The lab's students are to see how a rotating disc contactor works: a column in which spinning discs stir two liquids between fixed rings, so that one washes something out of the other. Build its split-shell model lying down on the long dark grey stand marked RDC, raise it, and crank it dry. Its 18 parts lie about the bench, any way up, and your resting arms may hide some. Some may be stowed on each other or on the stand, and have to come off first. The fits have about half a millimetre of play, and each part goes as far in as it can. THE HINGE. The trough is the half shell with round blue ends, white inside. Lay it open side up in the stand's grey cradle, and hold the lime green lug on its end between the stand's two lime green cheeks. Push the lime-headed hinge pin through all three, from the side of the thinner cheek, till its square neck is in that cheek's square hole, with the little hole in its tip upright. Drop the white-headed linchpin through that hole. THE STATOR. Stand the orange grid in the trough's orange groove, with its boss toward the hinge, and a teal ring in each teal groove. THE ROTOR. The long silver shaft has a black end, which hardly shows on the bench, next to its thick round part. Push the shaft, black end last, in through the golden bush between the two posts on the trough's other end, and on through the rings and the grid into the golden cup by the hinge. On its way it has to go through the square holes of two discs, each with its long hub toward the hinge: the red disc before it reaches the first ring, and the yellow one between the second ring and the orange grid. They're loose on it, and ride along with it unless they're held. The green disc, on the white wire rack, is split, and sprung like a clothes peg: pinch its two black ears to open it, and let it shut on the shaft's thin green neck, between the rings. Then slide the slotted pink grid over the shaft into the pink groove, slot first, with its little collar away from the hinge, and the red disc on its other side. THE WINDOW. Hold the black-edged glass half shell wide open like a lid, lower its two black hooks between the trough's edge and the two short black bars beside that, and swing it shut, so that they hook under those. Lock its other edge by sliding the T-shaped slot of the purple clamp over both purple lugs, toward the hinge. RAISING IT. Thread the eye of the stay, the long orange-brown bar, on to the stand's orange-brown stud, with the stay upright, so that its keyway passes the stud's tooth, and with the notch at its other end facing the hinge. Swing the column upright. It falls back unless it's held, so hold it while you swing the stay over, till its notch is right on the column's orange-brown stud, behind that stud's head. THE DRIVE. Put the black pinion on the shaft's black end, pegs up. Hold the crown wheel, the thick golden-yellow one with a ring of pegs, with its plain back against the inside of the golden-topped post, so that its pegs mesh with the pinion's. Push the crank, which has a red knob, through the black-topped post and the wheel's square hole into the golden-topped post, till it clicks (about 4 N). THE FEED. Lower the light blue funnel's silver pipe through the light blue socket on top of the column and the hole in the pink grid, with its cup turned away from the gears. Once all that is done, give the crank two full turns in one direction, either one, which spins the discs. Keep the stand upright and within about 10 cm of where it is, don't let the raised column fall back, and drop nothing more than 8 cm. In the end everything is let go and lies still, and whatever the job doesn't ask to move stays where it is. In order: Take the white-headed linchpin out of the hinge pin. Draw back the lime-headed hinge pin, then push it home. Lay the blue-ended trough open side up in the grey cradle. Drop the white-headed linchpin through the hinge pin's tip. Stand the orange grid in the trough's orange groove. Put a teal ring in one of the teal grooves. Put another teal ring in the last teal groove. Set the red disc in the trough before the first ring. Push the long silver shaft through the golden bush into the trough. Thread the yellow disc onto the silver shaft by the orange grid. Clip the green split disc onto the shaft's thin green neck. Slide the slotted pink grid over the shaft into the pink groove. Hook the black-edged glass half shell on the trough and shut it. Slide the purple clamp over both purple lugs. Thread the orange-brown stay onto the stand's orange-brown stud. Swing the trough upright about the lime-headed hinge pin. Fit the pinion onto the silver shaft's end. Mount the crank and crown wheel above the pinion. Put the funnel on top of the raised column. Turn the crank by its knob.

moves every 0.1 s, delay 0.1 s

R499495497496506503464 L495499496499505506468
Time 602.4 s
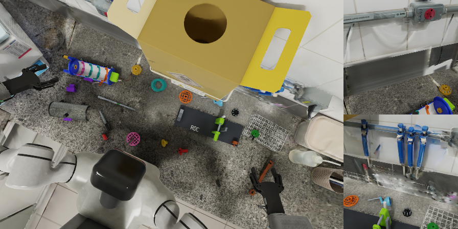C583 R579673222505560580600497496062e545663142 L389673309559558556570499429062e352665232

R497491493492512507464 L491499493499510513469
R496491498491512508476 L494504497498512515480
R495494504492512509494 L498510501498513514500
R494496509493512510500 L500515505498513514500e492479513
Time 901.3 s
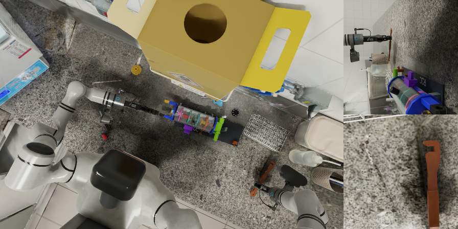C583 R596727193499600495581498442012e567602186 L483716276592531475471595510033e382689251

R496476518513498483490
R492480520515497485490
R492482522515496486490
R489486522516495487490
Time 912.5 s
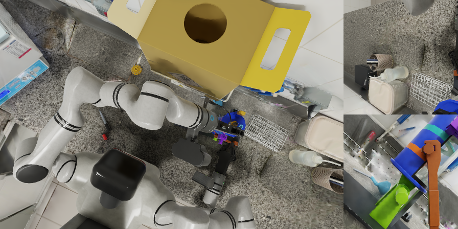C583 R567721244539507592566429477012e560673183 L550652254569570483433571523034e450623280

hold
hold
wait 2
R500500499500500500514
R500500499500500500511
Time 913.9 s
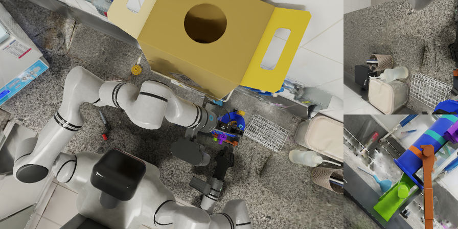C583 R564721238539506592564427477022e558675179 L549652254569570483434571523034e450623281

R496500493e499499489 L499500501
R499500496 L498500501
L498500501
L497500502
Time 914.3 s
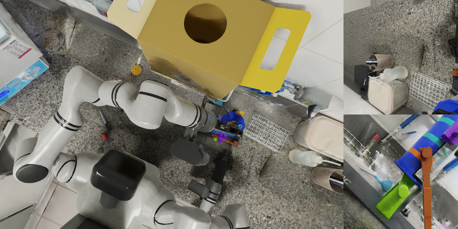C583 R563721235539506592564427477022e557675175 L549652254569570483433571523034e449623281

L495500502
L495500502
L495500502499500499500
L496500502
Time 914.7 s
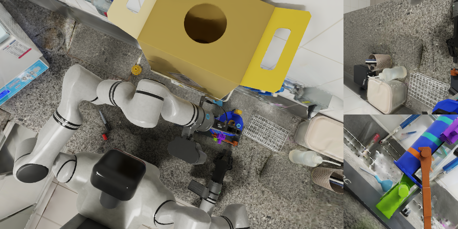C583 R563721235539506592564427478022e557675175 L547652254569570483434571523034e448624282

L496500502
L496500501
L496500502
L498500502
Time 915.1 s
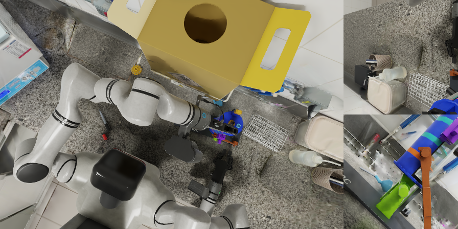C583 R563721235539506592564427478022e557675175 L545652255569570482434572523034e447625284

hold
hold
hold
R504489491502498507528 L491491502
R508479482504495514528 L482483504
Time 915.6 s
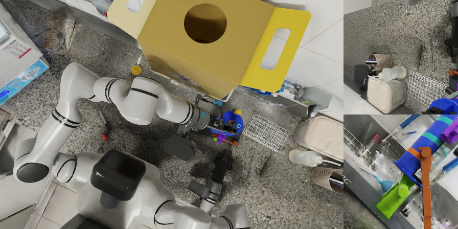C583 R563720234538506592566429477027e558673175 L544652255569570482434572523034e446625284

R514474482502497517518 L479478507
R516475488501499518500 L479479508
R516476495501500516500 L473484506494499502500
R514480497500501515500e516463497 L467490504488499506500
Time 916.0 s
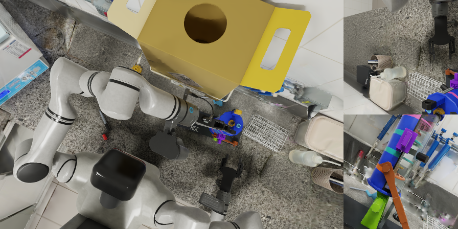C583 R567711229533512594583450477049e565662173 L536644257569570481434572522034e441621287

R509486499499501511500e511472496 L475496504491500506500
R509488499499502508500 L475503502493500505500
R508489500500502511500 L469509499491499505500
R509488500500502512500 L465511501491499506500
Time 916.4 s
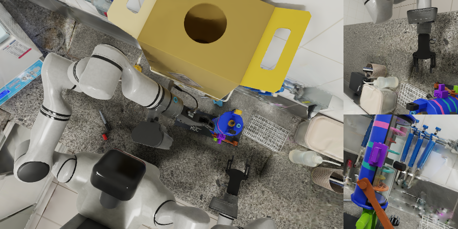C583 R571705228533518593590465475049e570650173 L524643257564572471428569512034e436622290

R508489501499503512500 L466513501492499506500
R508490502499503511500 L467515501493498505500
R508490502500503511500 L467517501493498505500
R505493501500502506500 L481510501496499503500
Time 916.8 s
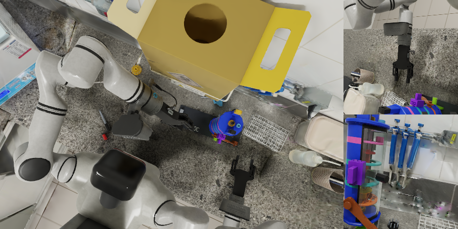C583 R575701228533524591594482471049e573641175 L510648257559573464423564503034e428627294

R504494502499502507500e502482501 L481511501496499503500
R505494503499503511500 L474514500495499504500
R508490503500504511500 L468519501494499505500
R504494502500502506500 L482511501496499503500
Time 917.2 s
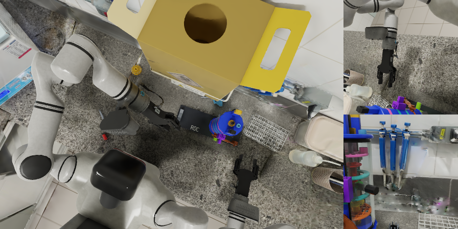C583 R577698229533529590594495467049e574633176 L500654257555573460420559498034e421633296

R504495503500502506500 L482511502497498503500
R504495503499504511500 L474515501496498504500
R506493504499505511500 L468519502495499505500e481521500
R505495503500503505500 L482511502496499503500e491514499
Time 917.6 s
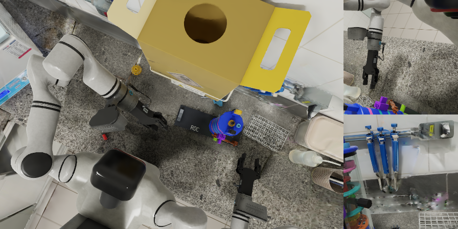C583 R578696230533534588592508462049e574626178 L490659257552573457417555493034e414639297

R504496503500503506500 L482513500496499503500
R504496504500504510500 L475517501496498504500
R506494505499505510500 L469520502495498506500
R504496503499503506500 L482511502497499503500
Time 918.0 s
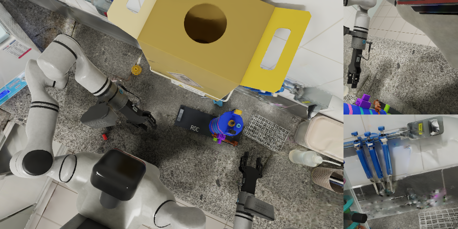C583 R580694232533538586588520457049e573619180 L480666258549574453414550488034e407645296

R504496504500503506500 L482512502497499503500
R504497504500505510500 L475516503496498504500
R505495506500505511500 L469520504496498505500
R504496504499503506500 L482512502498499503500e477503496
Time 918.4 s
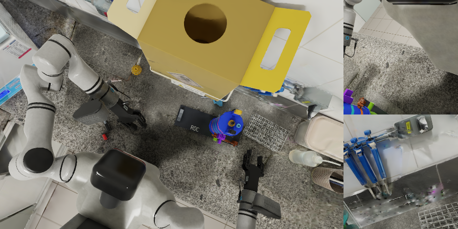C583 R581693234533543584582531452049e571611181 L471671259546574450412544484034e400650295

R503496504499503505500 L482512503498498503500e476501495
R503498505500505509500 L476515506497497504500
R505496507500506510500 L470520506496498505500
R503497504500504506500 L482512503497499503500
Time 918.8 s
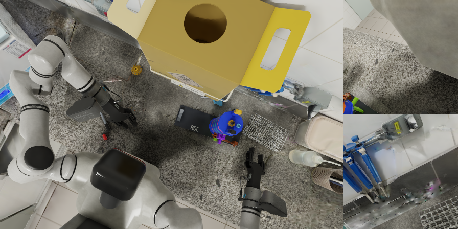C583 R582692235532548582575540447049e567603182 L462678260543574449410539481034e390652292

R503497505500503506500 L482512504497498503500e478499492
R502499506499505510500 L476516505497498504500e472498489
R503496508499506510500 L470520508497496506500
R502497505500504506500 L482512505498497504500
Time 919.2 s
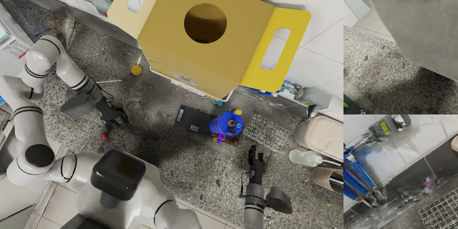C583 R583692238531552579565549442049e563596181 L452684262540574446408533478034e382654288

R503498505500503506500 L482512505498497503500
R502500506500505510500 L476517507498498504500e479496489
R503497508500506509500 L470521509497497506500e476493488
R501498505499504505500e490492489 L483511507498497504500
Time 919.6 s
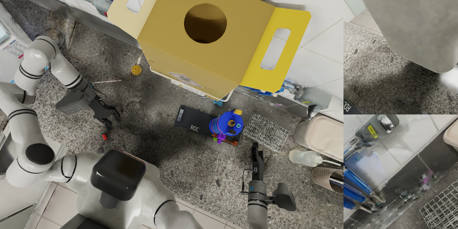C583 R584692240530557577554556438049e559591178 L443690264537575445407528475034e375654284

R501498507500504506500e491493489 L483512507498497504500
R502500507500506509500 L477517509498497504500
R503499508499507510500 L471521510498496506500e482492489
R501498505499504505500 L483512505499498504500e486488494
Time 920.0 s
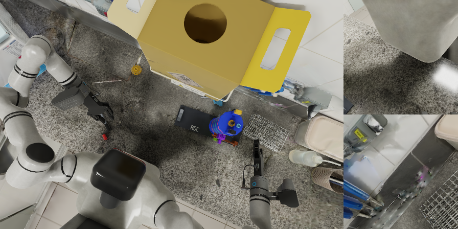C583 R584692242528561574542561433049e555588174 L434697267535575444407522471034e369654281

R501498506499504504500 L484512509500496504500
R500501507499507509500 L478518511499496504500
R500500510500508510500 L472522512498496506500
R501501510499509509500 L474523512499495506500e491493494
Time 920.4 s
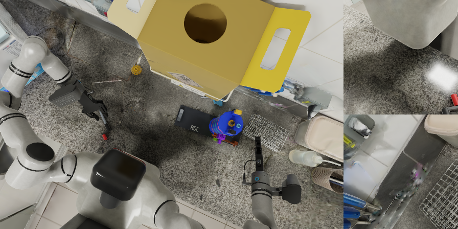C583 R584692245528565571530564429049e553587171 L426703271533577445407516466034e365651278

R500502510499509509500 L476524512500494506500e490492493
R499501510499509509500 L476524514501494506500
R499503510498509510500 L484530508504493505500
R498503512499510510500 L492535502506492504500
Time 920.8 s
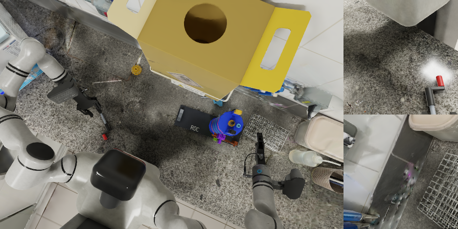C583 R585693248528570565511565425049e552586171 L416713276531580448409509459034e362650275

R498503511499509509500 L495533498505493503500
R497505512499511511500 L498519499502496502500
R498506513498513513500 L500506499
R495506517498513514500
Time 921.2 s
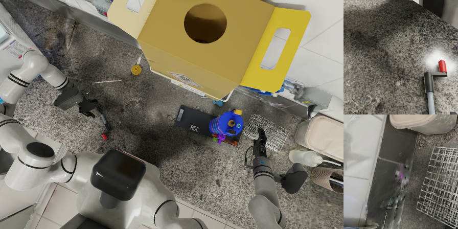C583 R585695252528576559489564423049e553586176 L414723276531584455412507453034e358653270

R494506519498513513500
R494509517497513513500
R494509516497513513500
R494510514497513513500
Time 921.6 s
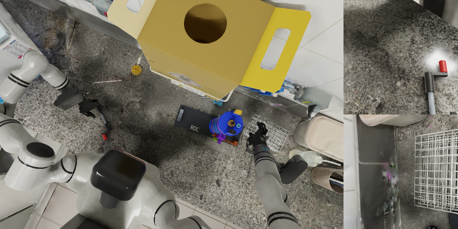C583 R584697259523582552461557427049e553584188 L414723276531584455412507453034e359653270

R494511515497512513500
R494512514496513513500
R494513512495513513500
R493513512495512513500
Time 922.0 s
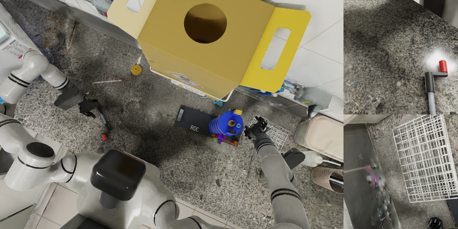C583 R582701265517588544438544435049e552585200 L415723276531584455412507453034e359653270

R493513511495513513500
R493514509494513513500
R493513509495512512500e505515520
R495510505497507508500e506512510
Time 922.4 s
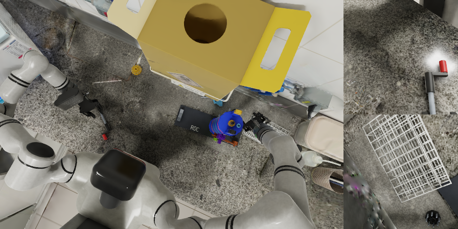C583 R581705270507593536419527447049e552589211 L415723276531584455412507453034e359653270

R497509501496505507500
R498508503496508508500
R496508503496507508500
R496507502497504506500
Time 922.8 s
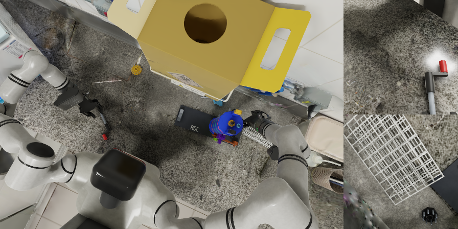C583 R580708272500595531412515455049e553594215 L415723276531584455412507453034e359653270

R497506502498504505500
R497506502497505506500
R497506502497506507500
R496507501497506507500
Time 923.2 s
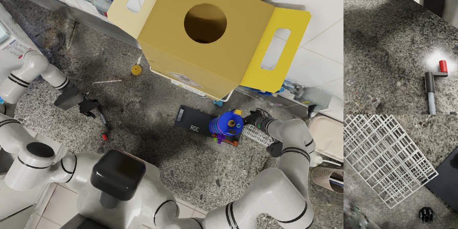C583 R579710273495596528408506461049e554598219 L415723276531584455412507453034e359653270

R497506500498504505500
R497503500
R498501500
hold
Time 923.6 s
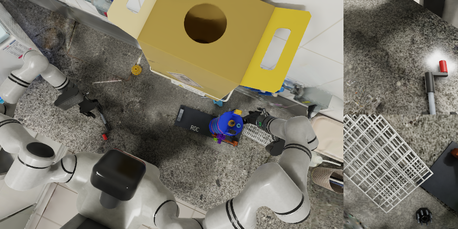C583 R579711273491596526406501466049e555601221 L415723276531584455412507453034e359653270

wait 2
R497515504
R496529508
R496534508
R497529507
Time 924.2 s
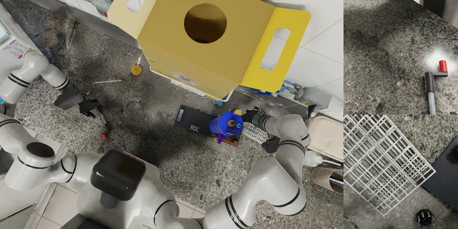C583 R578718276490596527406500466049e556605223 L415723276531584455412507453034e359653270

R497523505
R498518504
R499515503
R500512503
